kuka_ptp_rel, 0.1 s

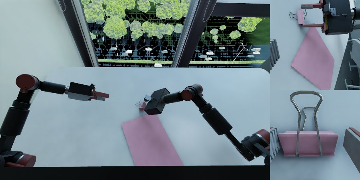R joints 136 -80 -130 -71 54 67 -30, 509 -55 25, 31 57 -77, 88 -47 0, 60. L joints -106 -81 103 -104 -72 85 -11, 473 150 155, 7 -90 -43, -34 -43 84, 70. Torso joints 521. Base. Head 0 52. Camera 109 3 684, 61 -1 -79, -1 -100 1

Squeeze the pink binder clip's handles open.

R: PTP_REL {A1 0.02, A2 -0.14, A3 -0.05, A4 0.21, A5 0.00, A6 -0.26, A7 -0.09}
R: GRIP(43.9)
